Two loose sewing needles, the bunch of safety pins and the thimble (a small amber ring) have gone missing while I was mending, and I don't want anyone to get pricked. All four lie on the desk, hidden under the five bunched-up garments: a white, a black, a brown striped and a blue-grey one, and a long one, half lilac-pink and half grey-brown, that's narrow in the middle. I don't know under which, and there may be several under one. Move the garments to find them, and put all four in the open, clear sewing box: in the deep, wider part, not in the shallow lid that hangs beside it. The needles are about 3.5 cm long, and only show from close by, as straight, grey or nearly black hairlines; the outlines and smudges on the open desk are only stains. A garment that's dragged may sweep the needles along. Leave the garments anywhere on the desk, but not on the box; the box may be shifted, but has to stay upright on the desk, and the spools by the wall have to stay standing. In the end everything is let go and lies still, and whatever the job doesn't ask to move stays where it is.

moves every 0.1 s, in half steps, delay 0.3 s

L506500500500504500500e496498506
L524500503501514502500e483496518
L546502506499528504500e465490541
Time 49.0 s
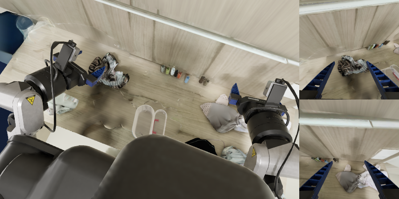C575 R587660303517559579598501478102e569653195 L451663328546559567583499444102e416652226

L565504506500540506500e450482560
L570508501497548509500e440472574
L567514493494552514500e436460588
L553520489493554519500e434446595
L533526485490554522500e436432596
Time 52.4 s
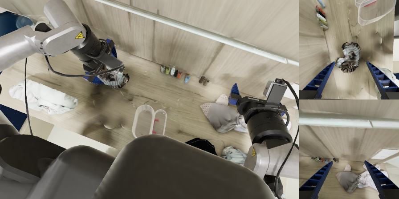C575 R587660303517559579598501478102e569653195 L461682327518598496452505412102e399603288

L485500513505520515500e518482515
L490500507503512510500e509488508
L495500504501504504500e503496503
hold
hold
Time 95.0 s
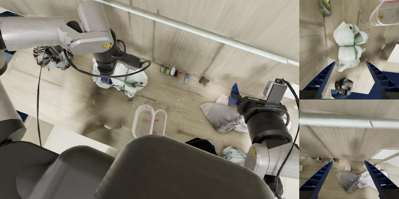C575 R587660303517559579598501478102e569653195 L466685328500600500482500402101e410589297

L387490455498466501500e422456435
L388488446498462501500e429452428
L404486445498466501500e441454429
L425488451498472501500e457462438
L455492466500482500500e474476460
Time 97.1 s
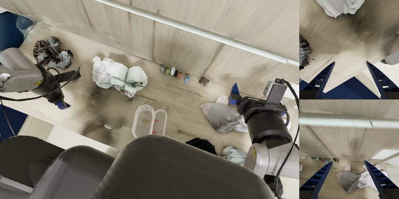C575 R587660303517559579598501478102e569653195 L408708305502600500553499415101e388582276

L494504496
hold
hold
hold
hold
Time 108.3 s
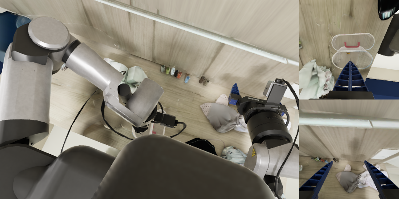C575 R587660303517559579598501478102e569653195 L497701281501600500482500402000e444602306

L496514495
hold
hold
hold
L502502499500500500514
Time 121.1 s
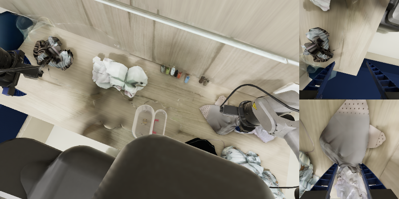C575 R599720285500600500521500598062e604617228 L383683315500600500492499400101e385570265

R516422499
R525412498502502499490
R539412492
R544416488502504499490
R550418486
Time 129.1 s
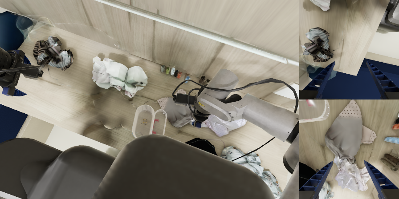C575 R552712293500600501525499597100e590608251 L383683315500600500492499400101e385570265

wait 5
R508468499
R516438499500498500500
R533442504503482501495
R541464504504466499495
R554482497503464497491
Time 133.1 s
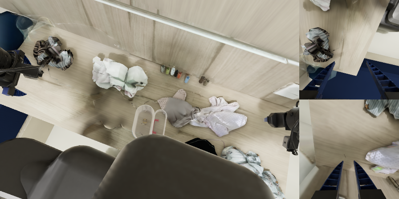C575 R629711285499599513400499498032e612603222 L383683315500600500492499400101e385570265

R509508501502492499500
R509506503500494500500
R509506501500494500500
R505504503
hold
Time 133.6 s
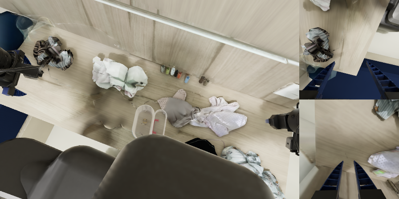C575 R631713285499599513400500490032e611605223 L383683315500600500492499400101e385570265

hold
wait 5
R503512501500494500500
R503522501498490501500
R501524497496494501500
R500514500
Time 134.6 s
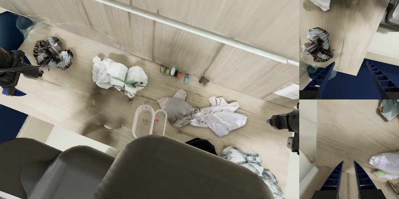C575 R632714285499599513401500487032e610606224 L383683315500600500492499400101e385570265

R502510499499498498500
R502510499499496498500
R502514499497494499500
R501514497
R500508500498498501500
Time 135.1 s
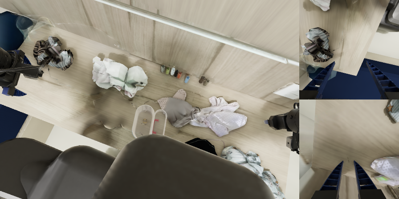C575 R632718286498599512402500482032e608610227 L383683315500600500492499400101e385570265

R500508500
R501508502
R499504503
hold
hold
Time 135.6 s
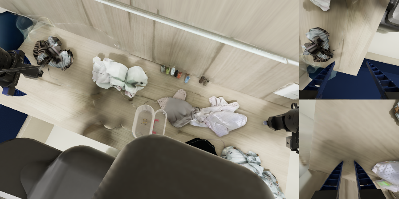C575 R633721285498599511402500480032e605613229 L383683315500600500492499400101e385570265

hold
R499502498
R499504498
hold
hold
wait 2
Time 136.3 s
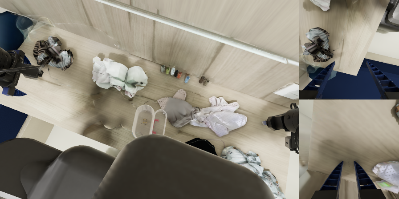C575 R632722285498599511402500480032e605614230 L383683315500600500492499400101e385570265

hold
R500504500
hold
hold
hold
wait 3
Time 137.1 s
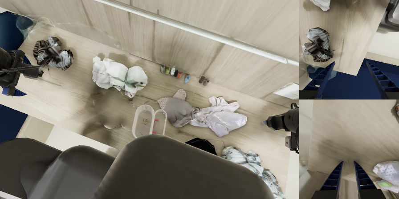C575 R633722286498599511402500480032e605614230 L383683315500600500492499400101e385570265

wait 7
R500500500
R500498500
R499500498500498500467
R499500498500500500467
R502500499500500500480
R503500497
R503500497
hold
hold
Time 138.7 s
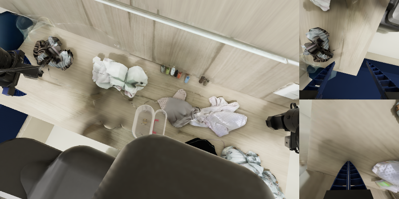C575 R632722286497599511402500479001e605613229 L383683315500600500492499400101e385570265

R500484494
R498468488
R498460488
R495460491
R497476499
R501490504
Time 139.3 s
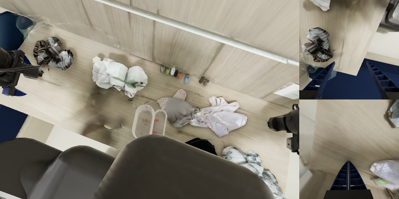C575 R632719284497599510402499480001e608611227 L383683315500600500492499400101e385570265

R499496504
R499496504
R499496504
R502496506
R501498504
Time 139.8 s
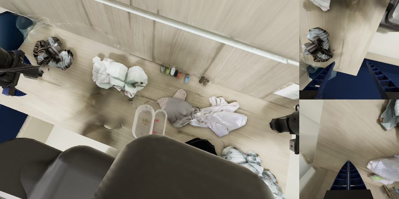C575 R631715282497599510402499479001e611606223 L383683315500600500492499400101e385570265

hold
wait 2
R473486500500510500500
R447472498498520501500
R451476499499512503500
R453476498497512503500
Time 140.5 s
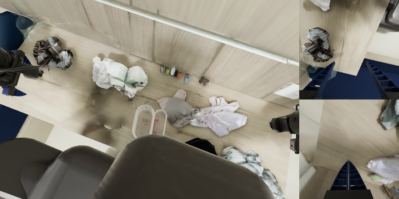C575 R631714283498599511402500482001e611606223 L383683315500600500492499400101e385570265

R446472496496520501500
R430466499497520503500
R428470498497522503500
R430474497497522503500
R429476495497520503500
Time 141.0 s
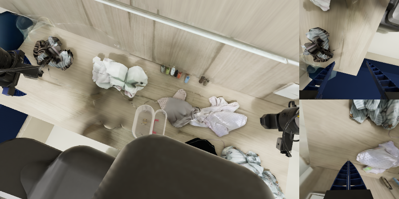C575 R618708282498600509400498500001e614598221 L383683315500600500492499400101e385570265

R429480495497522503500
R427484496497522503500e497506505
R427488496497520503500e497512509
R420494499497522503500
R421496496495522504500
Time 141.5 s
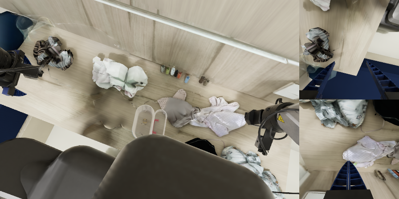C575 R599701282498600506403496524000e614594222 L383683315500600500492499400101e385570265

R420496499497520503500
R423496497497522503500
R420496499497520505500
R422496500497522503500
R420496499497522503500
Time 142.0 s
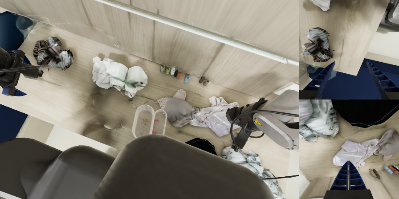C575 R582700281497600504410495544000e612597226 L383683315500600500492499400101e385570265

R420496499497520503500
R422496498497520503500e476530531
R452496501499512503500e485520518
R449498498499512503500
R438500497497522503500
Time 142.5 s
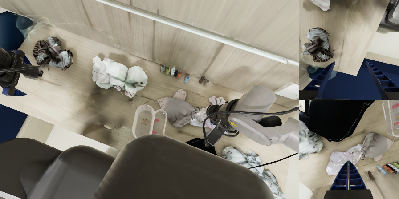C575 R562699281495600502423495564000e606601234 L383683315500600500492499400101e385570265

R417498497497522505500
R424496499497522503500
R422494498497520503500
R422494500497522503500e458504545
R452498501499512503500e473488534
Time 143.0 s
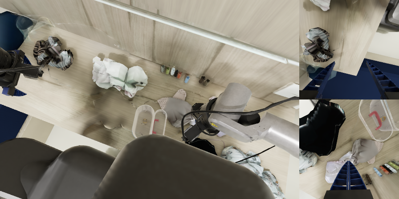C575 R548699280493600501435495576000e601606240 L383683315500600500492499400101e385570265

R456498500498512501500
R444498497496520501500
R421498496497522503500
R424496499497524503500e448500540
R422496500497522503500e446494541
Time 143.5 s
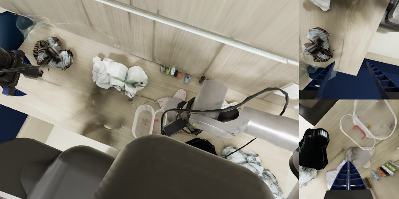C575 R531698279490600499451496587000e591607250 L383683315500600500492499400101e385570265

R429496500498522501500
R425498497496522501500
R430498497497520503500
R441496500499518503500e454488525
R454498500498514501500e460478526
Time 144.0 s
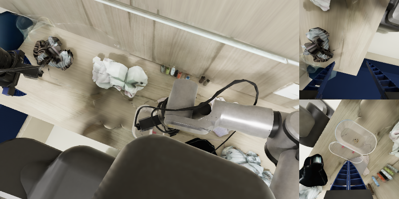C575 R514697279488599499469498595000e580609257 L383683315500600500492499400101e385570265

R475498502500506500500
R479500500500506500500
R479500499498508501500
R477500499498506501500e476484512
R481498500498506501500e481478512
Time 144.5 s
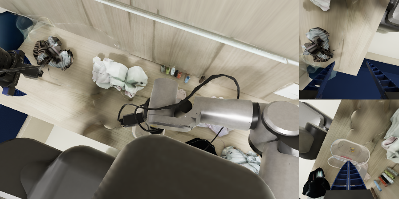C575 R502697279487599499482499598000e570607262 L383683315500600500492499400101e385570265

R488498502500504500500
R487500500500504500500
R487500498500504500500
R487500498500504500500
R489500499e487488506
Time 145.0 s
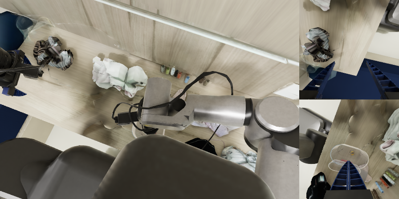C575 R498697278486599498487500599000e566605264 L383683315500600500492499400101e385570265

R494500500e489486506
hold
hold
hold
hold
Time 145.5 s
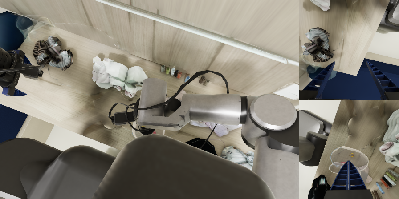C575 R495697278486599499489500599000e564605265 L383683315500600500492499400101e385570265

R496528501
R490554503
R495566497
R499558496
R503548495
R501538496
R499530496
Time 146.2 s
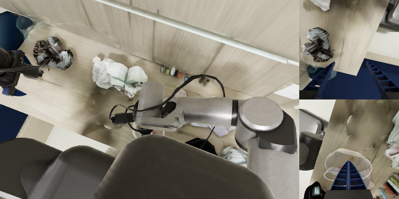C575 R494707279486599499489499599000e561610264 L383683315500600500492499400101e385570265

R499524498
R499520498e499522490
R501518497e499522490
R499514496
R497512499
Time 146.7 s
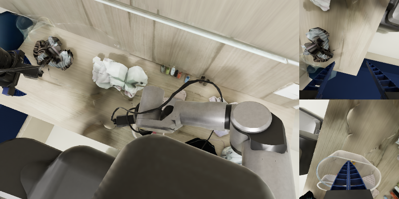C575 R495714279486599499489499599000e559614263 L383683315500600500492499400101e385570265

R497514499
R499516498
R501510497
R501504497500500500514
R499500498500500500509
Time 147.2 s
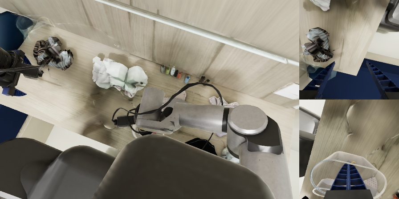C575 R494718279486599499489500599000e559617261 L383683315500600500492499400101e385570265

R499500498500500500506
hold
hold
hold
hold
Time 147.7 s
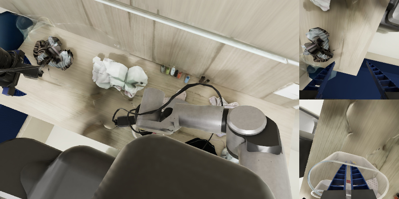C575 R495718279486599499490500599009e559617261 L383683315500600500492499400101e385570265

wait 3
R500466500
R500432500
R503400503
R509388501
R532420490502506499515
R552458479501514497515
R565480467499516496509
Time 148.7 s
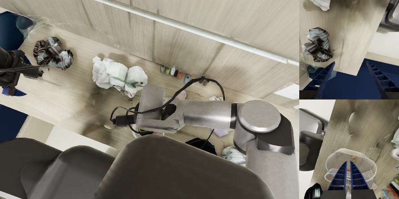C575 R495704277486599498490501599009e563611263 L383683315500600500492499400101e385570265

R539488479499508498500
R541494478499508498515
R553496470499512496515
R568496463498514494509e551474482
R545498475499510498500e532472490
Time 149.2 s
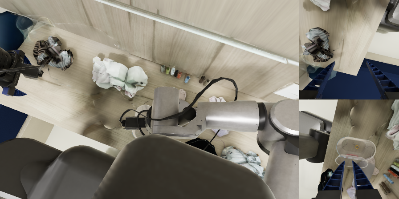C575 R506695272488599500500500600025e574604262 L383683315500600500492499400101e385570265

R546496479501508497514
R556494471501512496514
R566494464499514496509
R543496476499510498500
R545498475499510498515
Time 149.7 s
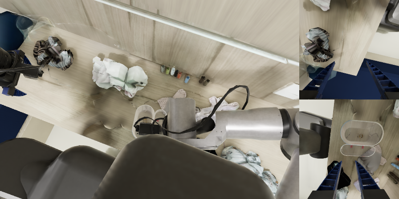C575 R521694264491600501512500599049e585599257 L383683315500600500492499400101e385570265

R555496470499512496515
R567496461499516496509e548476461
R543496476499510498500
R545496475499508496514
R554494472499512496514
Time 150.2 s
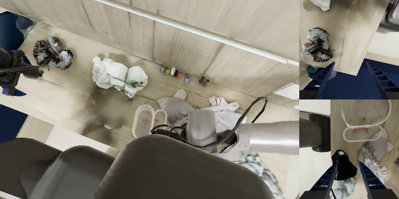C575 R534693257493600501523500597064e596596249 L383683315500600500492499400101e385570265

R568496463499516496509
R545498475499510498500
R543496471497510499515
R550494471499512498515
R555496470499514496509
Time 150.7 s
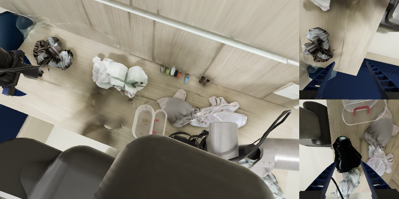C575 R546692251496600501531500595078e604592240 L383683315500600500492499400101e385570265

R542498474499510498500
R525498486499506498500
R521498487499506498510e514502470
R521498487499506498510e515502468
R521498487500504500506
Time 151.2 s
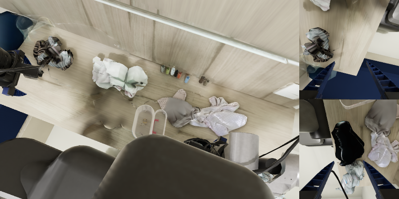C575 R557691244498600501540500592092e611588229 L383683315500600500492499400101e385570265

R517498493500502500500
R515500493
R510500493500504500500
R510500493
R511498494
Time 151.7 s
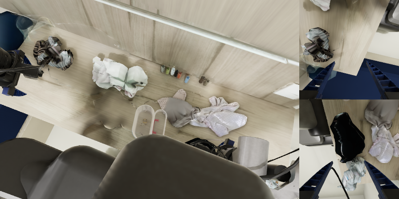C575 R561691242499600501543500590101e614587223 L383683315500600500492499400101e385570265

R513498494499502498500
R507500496
R503500497
hold
hold
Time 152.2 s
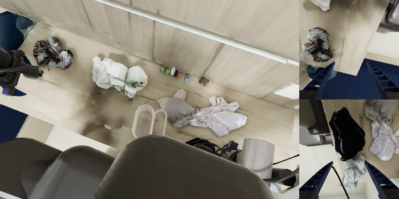C575 R564691240500600500545500589101e615587221 L383683315500600500492499400101e385570265

hold
R500526500
R497552499
R496562495
R498558494
R499556496e496552493
R499556496e496554489
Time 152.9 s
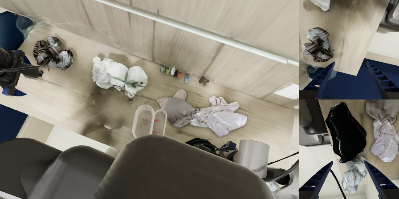C575 R564697241500600501545499589101e614591221 L383683315500600500492499400101e385570265

R497556497
R497554499
R497554499
R499552498
R499532496498500501460e494528489
